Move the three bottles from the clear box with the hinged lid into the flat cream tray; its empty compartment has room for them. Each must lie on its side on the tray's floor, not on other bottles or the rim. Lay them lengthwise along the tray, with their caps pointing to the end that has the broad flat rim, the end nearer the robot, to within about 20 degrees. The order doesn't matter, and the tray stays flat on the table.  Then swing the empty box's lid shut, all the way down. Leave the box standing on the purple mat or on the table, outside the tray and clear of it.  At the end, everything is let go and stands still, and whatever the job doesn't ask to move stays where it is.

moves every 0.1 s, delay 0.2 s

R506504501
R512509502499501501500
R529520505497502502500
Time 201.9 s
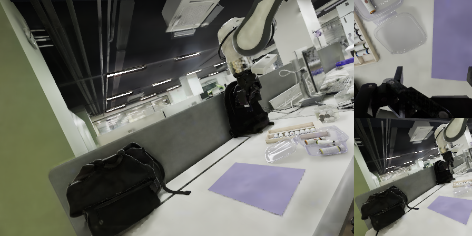C504 R579534409510597524417521448083e636427302

R544530508496502503500
R556539510494502504500
R561543511494502504500
R561545510493503505500
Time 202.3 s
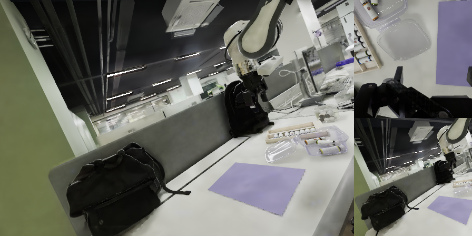C504 R587540410510597521416519449083e636427303

R559544510493503505500
R557544510493503505500
R557544510494503505500
R556544510494503505500
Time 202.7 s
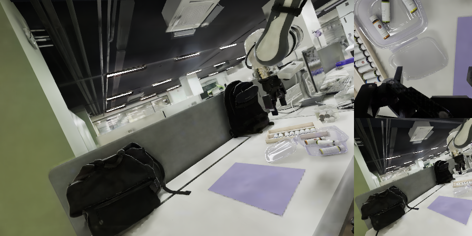C504 R607553413508599513414513451083e636427310

R557545510494503505500
R553542510494503505500
R550538512495503504500
R542531514496502503500
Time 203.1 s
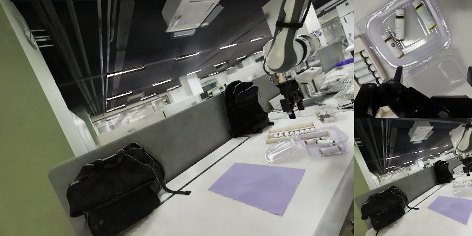C504 R625566415504600506412506453083e635427321

R535525515497501502500
R524518513
R517512512499501501500
R509506509
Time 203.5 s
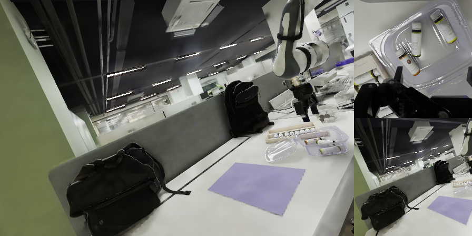C504 R637574417501600501411501455083e635429332

R505502508
R503499507
R502498506
R502498506
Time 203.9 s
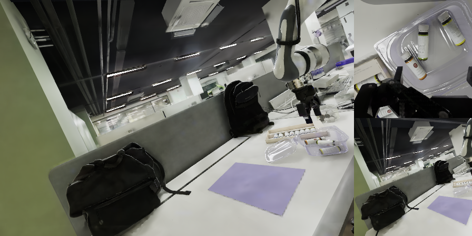C504 R640578418501600499410501456083e634430337

R502499505
R502499504
R502500503
R501500502
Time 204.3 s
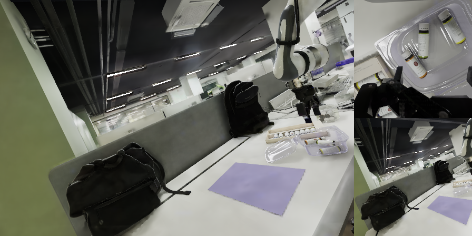C504 R640577419500600500410500456083e634430337

hold
hold
hold
hold
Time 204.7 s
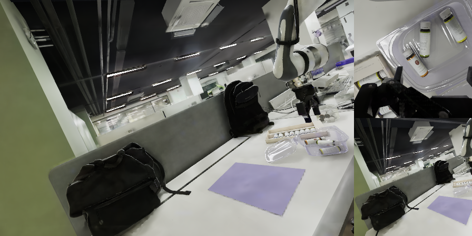C504 R641577420500600500410500456083e634430337

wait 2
R500504499500500500460
R501508498500499500460
R502518495500499500460
R503527493500500500469
R504536490500500500482
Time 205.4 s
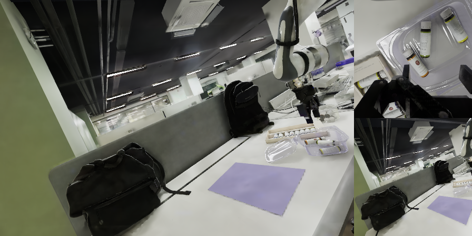C504 R641578420500600500410500456059e633431338

R503541487499500500494
R502544488
R501546489
R499543493
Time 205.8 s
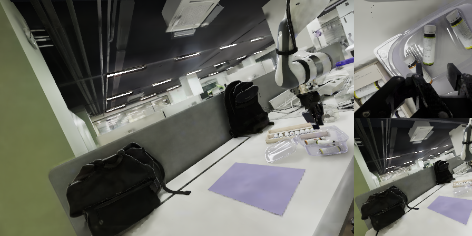C504 R643586419500600501410500456035e632433345

R498539496
R497530499
R497523502
R497516502
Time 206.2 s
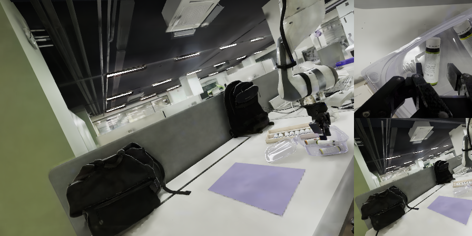C504 R644599416500600500410500456035e630439356

R497512502
R496508502
R496506501
R495503501
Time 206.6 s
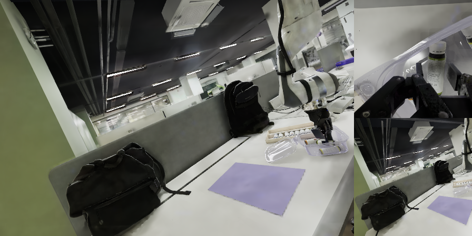C504 R644606416501600499410500456035e631444362

R495501501
R495499501
R496499501
R496499500
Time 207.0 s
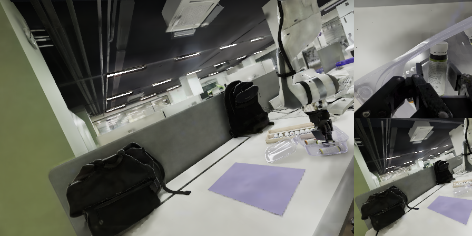C504 R644608416500600499410500456035e631445364

R497499500
R498499499
hold
hold
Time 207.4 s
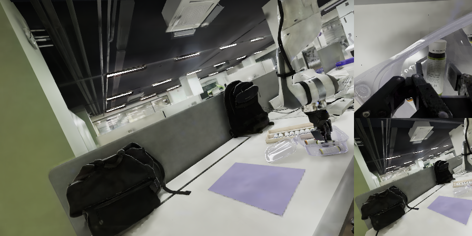C504 R643608417500600500410500456035e631445364

hold
hold
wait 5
R500499499500499500465
R500499499500499500465
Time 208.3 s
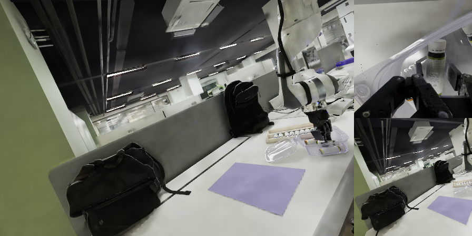C504 R643608417500600500410500456035e632445364

R500499499500500500467
R500499499500500500477
R500499499500500500477
R500499499500500500477
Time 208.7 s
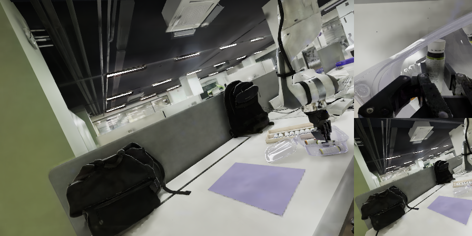C504 R643608417500600500411500455022e631444363

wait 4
R500492499
R500485499
R500466499
R500448499
R499437504499499500490
R498432509499498500490
R500441522499496500490
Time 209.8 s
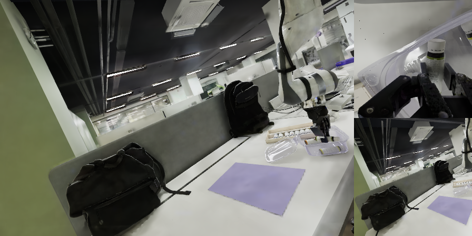C504 R644603417500600501411500455022e631442360

R504453534499494500490
R511471555499491499490
R516486575498488498490
R522498590497485497490
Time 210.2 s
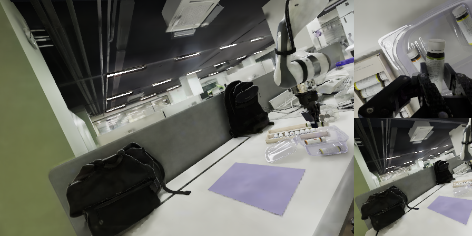C504 R643584424498600502413500450022e632434346

R526509599496483497490
R526518604496483497490
R525522606496483497490
R522523601496484498490
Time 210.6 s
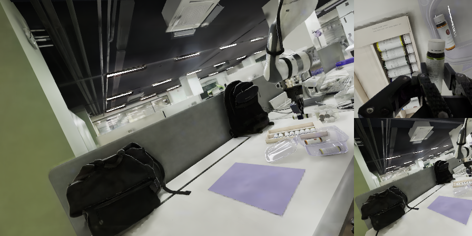C504 R646577446498600504421501439022e633438354

R519521594496485498490
R517518580496487498490
R515515568497489498490
R513513550497491498490
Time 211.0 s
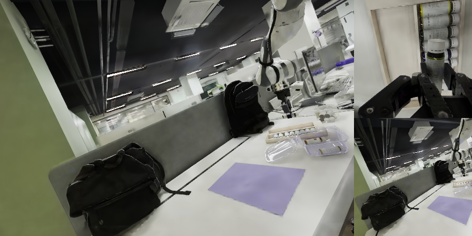C504 R651580472498600503431501427022e634451371

R511511537497493497490
R508510523497496497490
R507509514497497497490
R506508508497498497490
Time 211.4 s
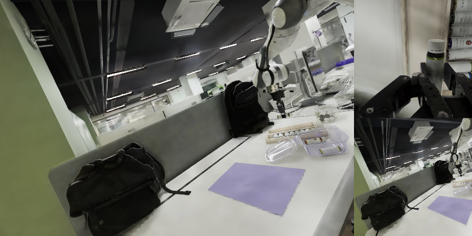C504 R653581485497600503437500422022e636461379

R506508505496498497490
R506507504496498497490
R506508504496498497490
R505507506498499497490
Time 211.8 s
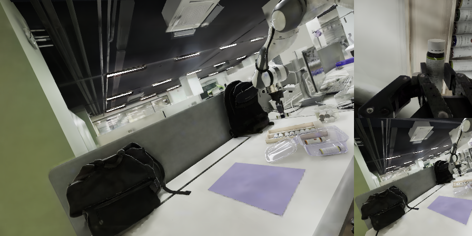C504 R653582487497600502438500422022e636463381

R503504507
R501501506
R500498504
R500496501
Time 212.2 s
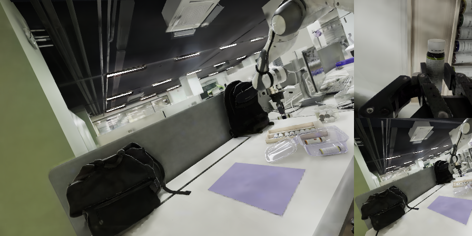C504 R654584488499600500440499420022e637465382

R499496499
R499497498
R499498497
R499498497
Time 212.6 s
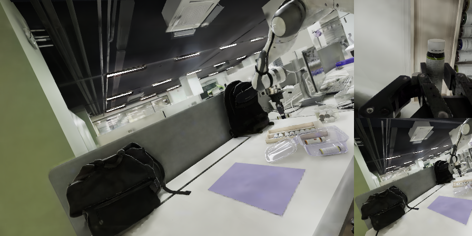C504 R654584489500600500439500421022e637466383

R499498497
R499498497
R499498497
R499499497
R499504497
R499509497
R499524497
R499537498
R500547501
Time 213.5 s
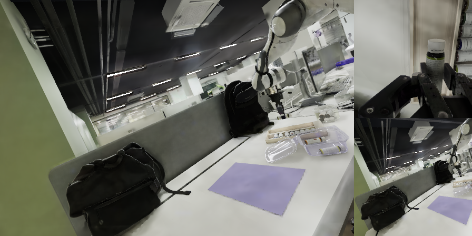C504 R654585489500600500439500421022e637467383

R502552504
R503548506
R503542508
R503532510
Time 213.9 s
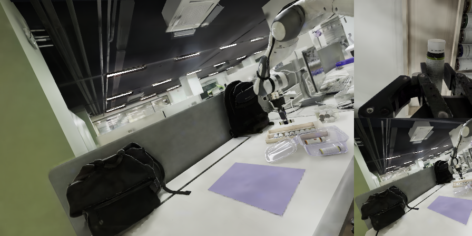C504 R653595486500600498439498421022e636470385

R503525512
R503519513503500501490
R504515513503500501490
R504513513503500500490
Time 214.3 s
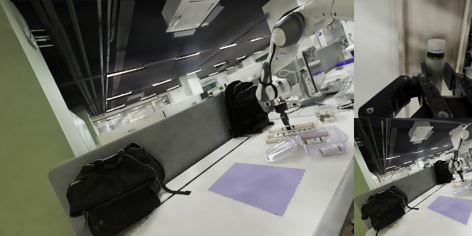C504 R653603485500600497439498421022e637475387

R504512512503500500490
R503511512503500500490
R503510511503500500490
R503510512503500500490
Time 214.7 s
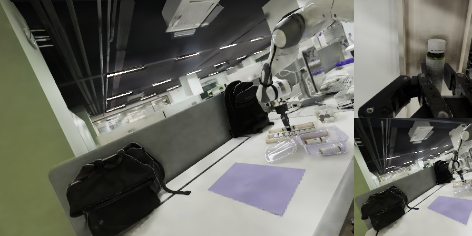C504 R653605486500600497439498421022e637476388

R503509511503500500490
R503509511
R503509510
R502507507
R501504504
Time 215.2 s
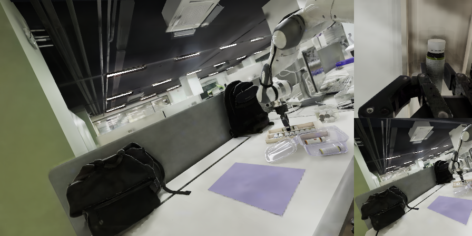C504 R653605487500600499439499421022e637477388

R500500502
R499498501
hold
R499499498
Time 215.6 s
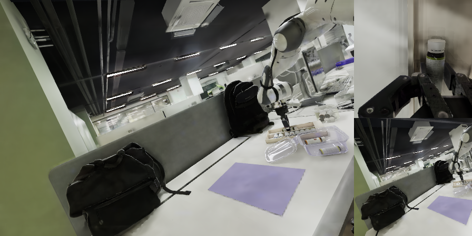C504 R654607489500600500439500421022e638479389

R499500498
R499500498
R499500498
R499500498
R499500498
R499500498
R499500498500500501514
R499500498500500501506
R499500498500500500507
